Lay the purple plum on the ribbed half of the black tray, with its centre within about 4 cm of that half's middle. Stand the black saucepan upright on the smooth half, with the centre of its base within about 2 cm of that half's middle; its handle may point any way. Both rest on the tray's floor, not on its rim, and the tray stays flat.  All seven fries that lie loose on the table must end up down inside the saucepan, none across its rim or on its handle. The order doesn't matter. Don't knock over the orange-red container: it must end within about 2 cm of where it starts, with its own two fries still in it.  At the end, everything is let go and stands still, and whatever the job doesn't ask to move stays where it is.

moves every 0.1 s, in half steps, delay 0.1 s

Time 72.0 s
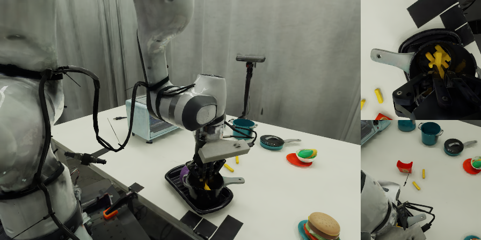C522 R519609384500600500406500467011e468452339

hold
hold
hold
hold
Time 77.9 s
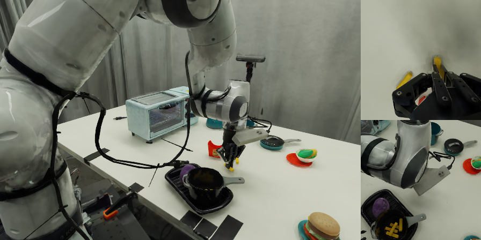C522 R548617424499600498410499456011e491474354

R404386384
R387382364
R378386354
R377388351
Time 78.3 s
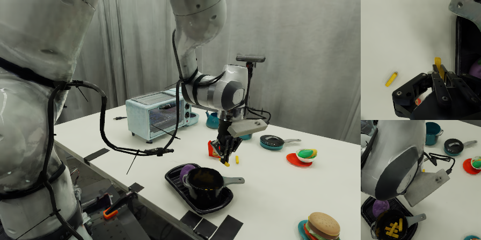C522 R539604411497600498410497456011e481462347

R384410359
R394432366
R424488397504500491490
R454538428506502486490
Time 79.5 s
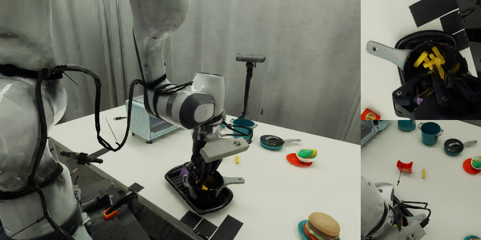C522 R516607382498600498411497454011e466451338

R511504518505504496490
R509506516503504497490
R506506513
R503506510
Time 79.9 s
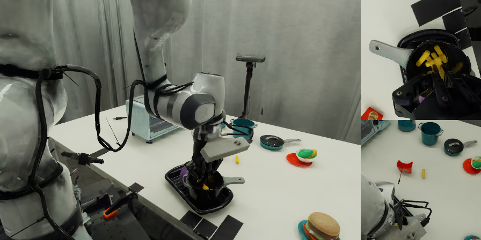C522 R517607384499600499411499455011e467451338

R502506506
R502504501
hold
hold
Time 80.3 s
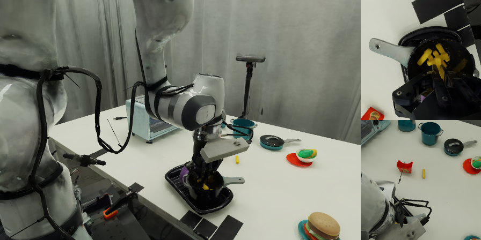C522 R518608385499600500410499456011e469452338

hold
hold
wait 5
R493472496499500502514
R487446491497500503513
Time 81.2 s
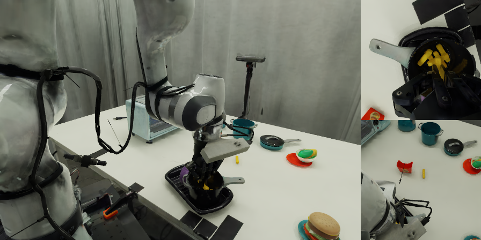C522 R518608384499600500410499456011e468451338

R494412500497502505513
R502382506497502503500
R535402542502510501500
R564434575508518498500
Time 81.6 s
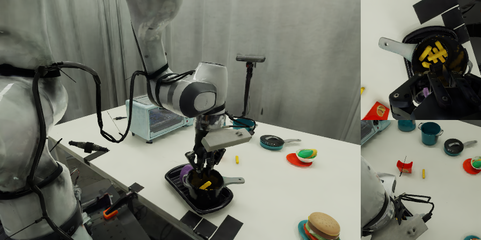C522 R520597387499600500409499459025e462449337

R586480608513528500500
R597516632516536506500
R603542645515538510500
R608556649516540512500
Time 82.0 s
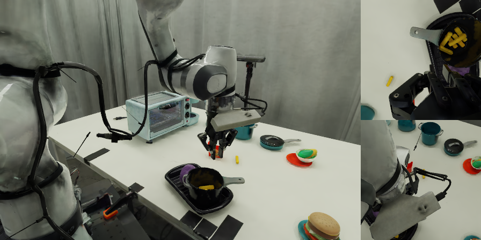C522 R534591403504600507404506474025e466452340

R613560650514542513500
R615558650514542511500
R612558646511538509500
R608558641509536508500
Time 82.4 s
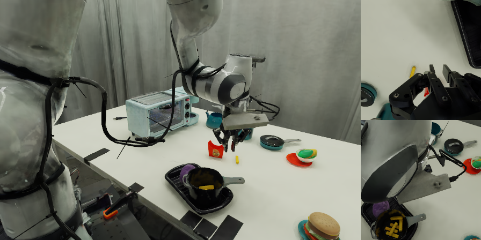C522 R550598424504599515400504495024e483463347

R583564611505524509500
R562570582499514511500
R537554548496508509500
R524534526498504507500
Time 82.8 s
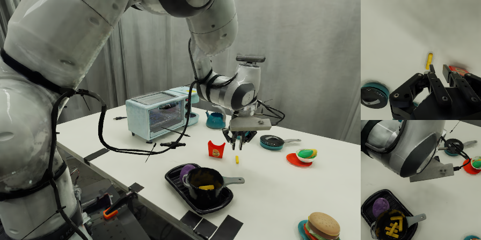C522 R559605437503599517400502504024e492474355

R514514513
R508502506
R503496503
hold
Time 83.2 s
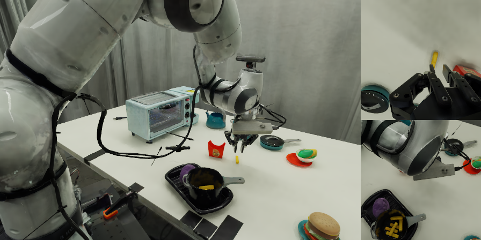C522 R561609439502599517400501506024e494479357

hold
R497502503
R497504503
R497504503
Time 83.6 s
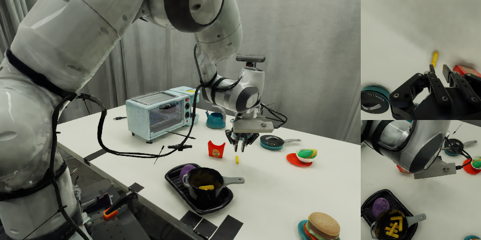C522 R561608439501599515400500506024e494479357

R497502503
hold
hold
hold
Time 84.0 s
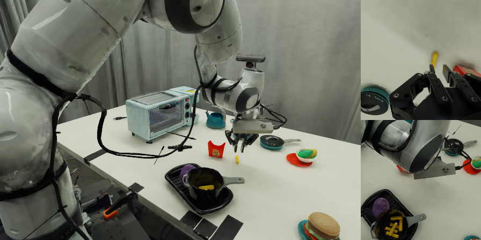C522 R561609439500599515400500506024e495479357

hold
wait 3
R505520503501498498505
R509540508503496497505
R509554508503494497500
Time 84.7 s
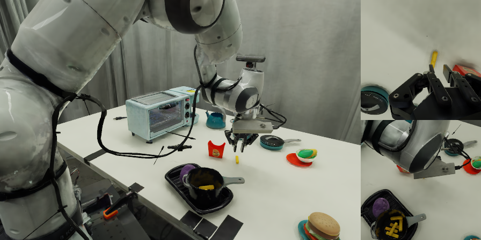C522 R561609440500599515400499506028e495480357

R511562509503494495500
R509558504501494498500
R506548500
R508530500
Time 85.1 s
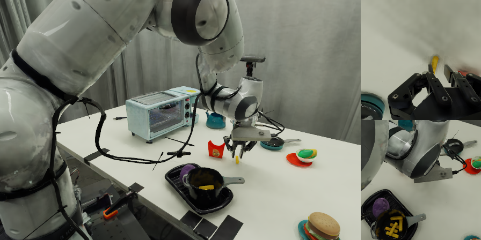C522 R560618440498599515400497505030e497484358

R511516501501496496500
R513506500500496494500
R515502500500496494500
R513502500500496494500
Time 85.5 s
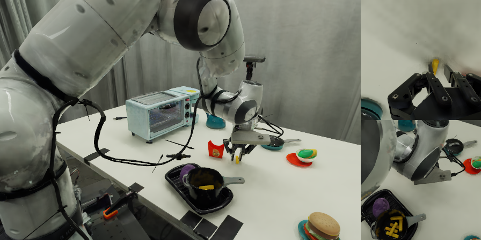C522 R560620440498599515400497505030e498486359

R510504499500494494500
R510504499501496496500
R506504500
R504504499
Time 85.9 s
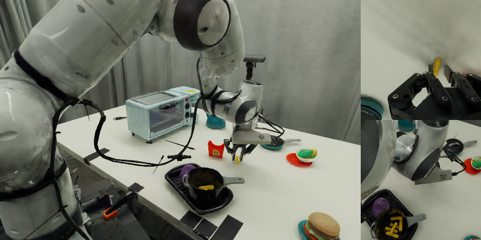C522 R561620440499599515400499504030e498486359

hold
hold
hold
hold
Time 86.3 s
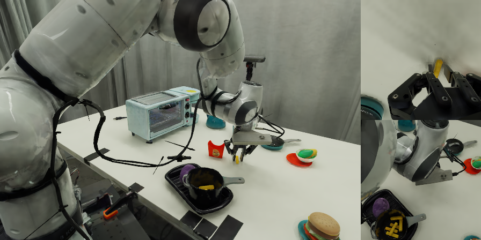C522 R561620440500599516400500503030e498487359

hold
R499498502500500500470
R499498502500500500470
R498498501500500500474
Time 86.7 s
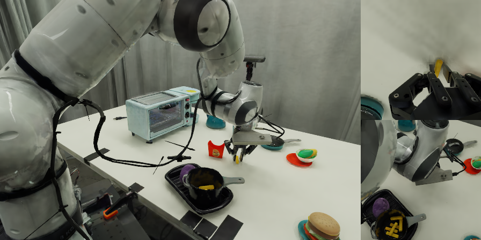C522 R561620440500599516400500503016e498487359

R500500500500500500484
R500500500500500500490
R500500500500500500490
R500500500500500500490
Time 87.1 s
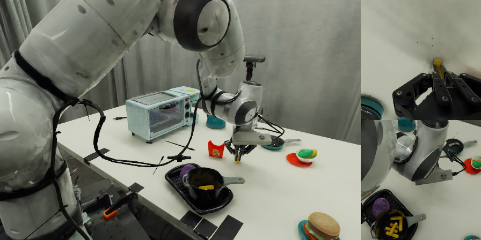C522 R561620440500599516400500503010e498486359

hold
R487476485499500502490
R476454469497500503490
R449430432495500504490
R419410395493500504490
R390400359489500505490
R370398340487500506490
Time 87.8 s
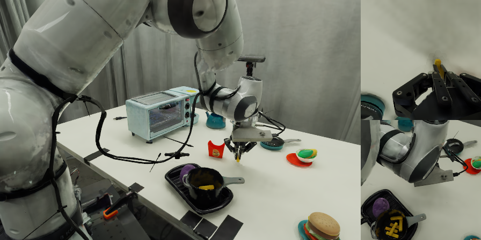C522 R558614434500599514400500503010e495479356

R358402329487500504490
R350406323487500504490
R350410323486500502490
R352412322485500500490
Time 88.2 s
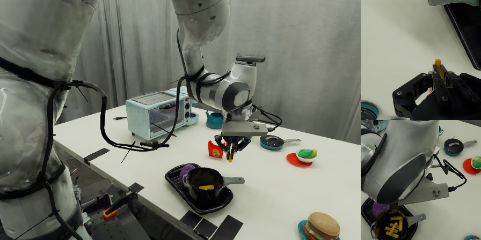C522 R544602414498600508400498503010e482462346

R359422327485500500490
R363430330485500500490
R389474355488502495490
R415514381493502492490
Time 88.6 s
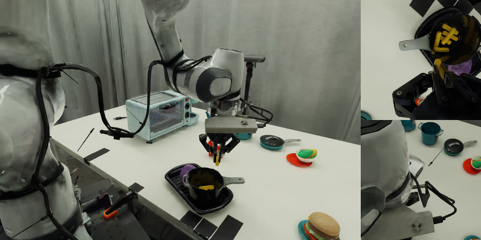C522 R528592393498600503400498502010e463449338

R441554419498502492490
R459580445
R467580460496500501490
R472578469495502504490
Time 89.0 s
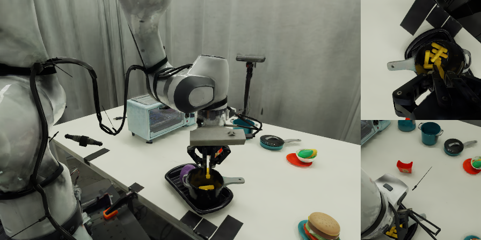C522 R520599382502600502400502501010e458447336

R479554479495504506490
R485534486497504503490
R489516491
R494506493
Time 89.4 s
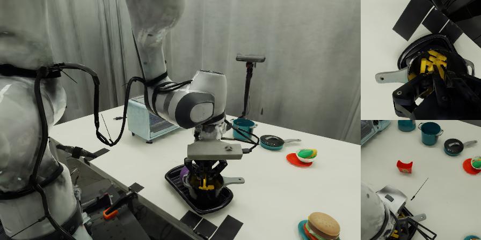C522 R518606381499600501400499501010e464449337

R496502493
R496502493
R496502493
R496502493
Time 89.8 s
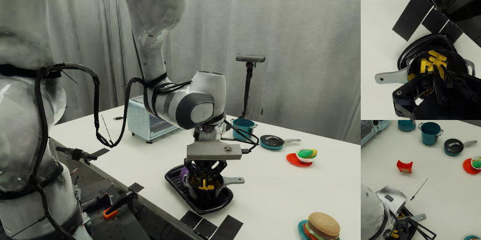C522 R518606381500600500400500502010e464450337

R496502493
R494502493
R494502493
R495502497
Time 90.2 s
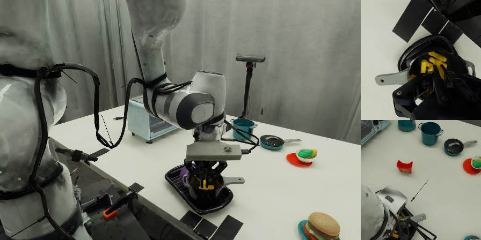C522 R518606380500600500400500503010e464450337

hold
hold
hold
hold
R493476498499500502515
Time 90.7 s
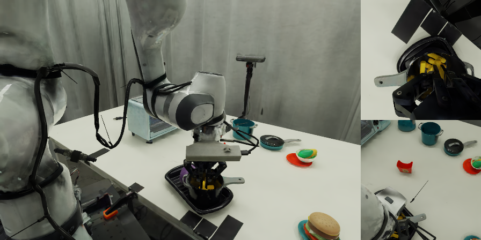C522 R518606379500600500400500503010e464449337

R488454493497500505515
R488416493497500505514
R491382492497498503506
R499372496499496498500
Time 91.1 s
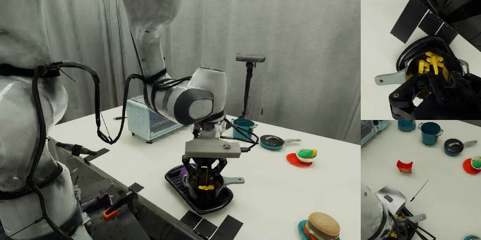C522 R517600379497600499400498505025e457447336

R505374503503496495500
R499408504503496497500
R493444504
R487472504503496503500
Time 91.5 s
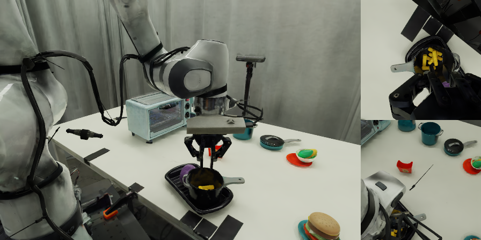C522 R519587379501600499400501505025e444444334

R484488503504496505500
R482494503504496505500
R485492505504496505500
R488490503
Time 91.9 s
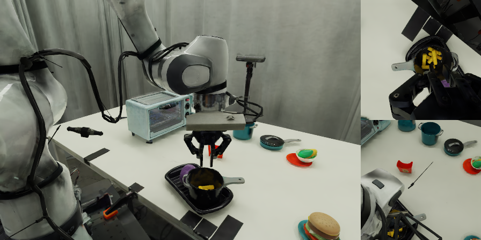C522 R518586379501600500400501504025e442444333

R492490502
R498492501
R499496498
hold
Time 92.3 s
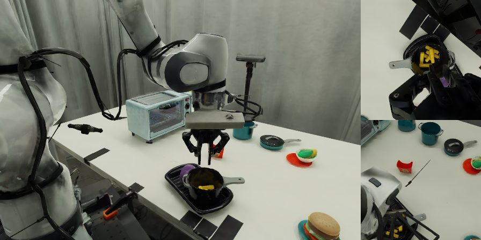C522 R517584380500600500400500503025e440444333

hold
hold
hold
hold
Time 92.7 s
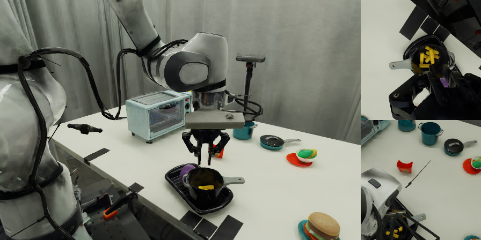C522 R517584379500600500400500503025e440444333

hold
hold
hold
hold
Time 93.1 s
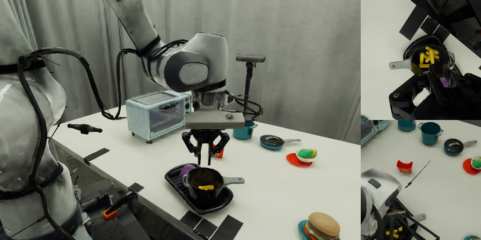C522 R517584379500600500400500503025e440444333

hold
hold
hold
hold
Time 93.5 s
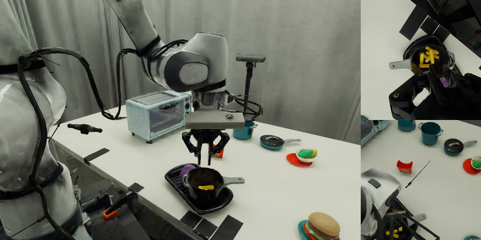C522 R517584379500600500400500503025e440444333

hold
hold
hold
hold
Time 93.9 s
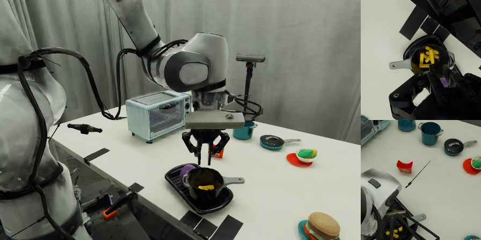C522 R517584379500600500400500503025e440444333

done
